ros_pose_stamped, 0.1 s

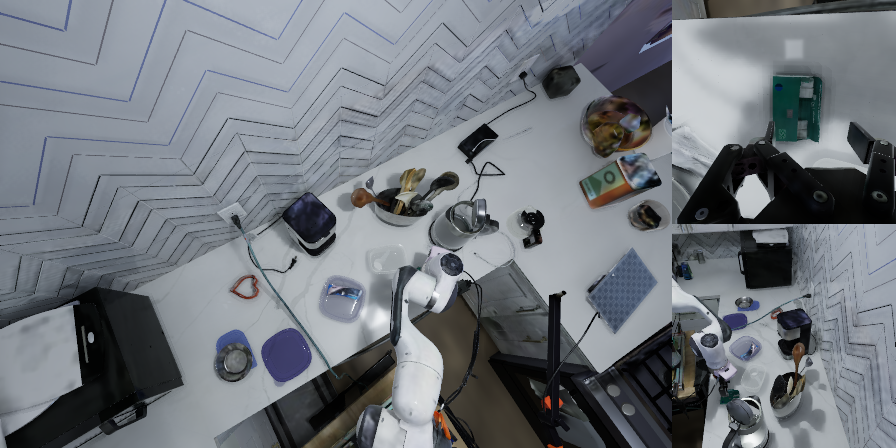R 373 -485 73, 0 0 -100, 17 98 0, 74. Camera 426 -112 1348, 24 -18 -95, -60 -80 0
pose: {position: {x: 0.3733, y: -0.4854, z: 0.0731}, orientation: {x: 0.087, y: 0.996, z: -0.001, w: 0.001}}
gripper: {position: 0.0745}

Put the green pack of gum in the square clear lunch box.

pose: {position: {x: 0.3761, y: -0.4915, z: 0.0662}, orientation: {x: 0.083, y: 0.997, z: 0.001, w: -0.002}}
gripper: {position: 0.0747}
